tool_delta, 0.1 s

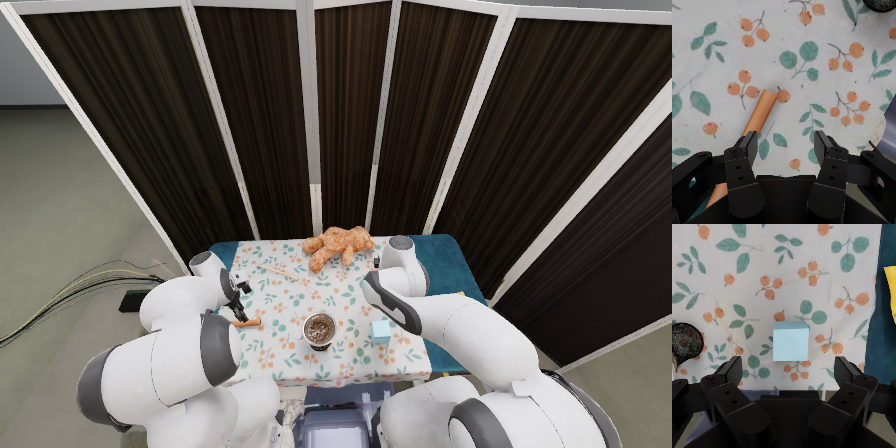R 187 891 478, 0 100 -1, 100 0 4, 85. L -357 978 466, 18 98 -8, 52 -16 -84, 52. Camera 1131, 1 71 70, 100 -1 0

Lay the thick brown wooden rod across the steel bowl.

R500500500500500500501 L469469525505492525501
